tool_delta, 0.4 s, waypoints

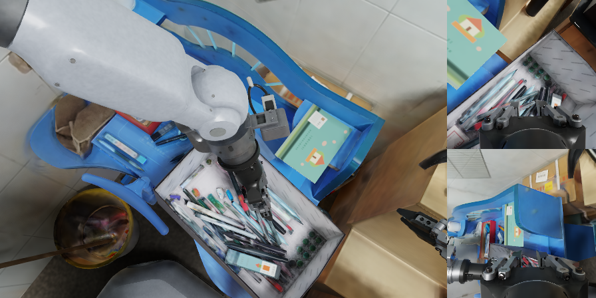R 290 525 65, -45 68 58, 55 72 -42, 26. L 96 671 94, 36 84 -41, 2 -45 -89, 28. Camera 780, 1 95 32, 100 -1 0

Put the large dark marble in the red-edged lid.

R500500500500500500501 L512546568480497511501
